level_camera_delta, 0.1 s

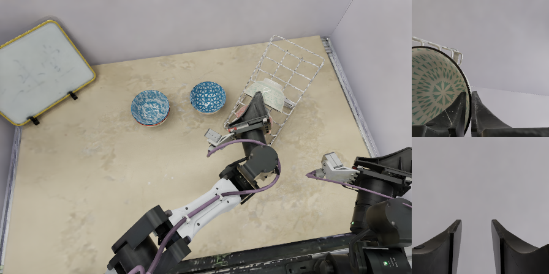R 417 504 154, 45 10 89, -24 -94 23, 31. L 122 538 318, -20 -4 98, -28 -95 -10, 5. Camera 738, -1 93 37, 100 1 0

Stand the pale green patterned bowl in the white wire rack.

R500500500500500500501 L499516495500501502495
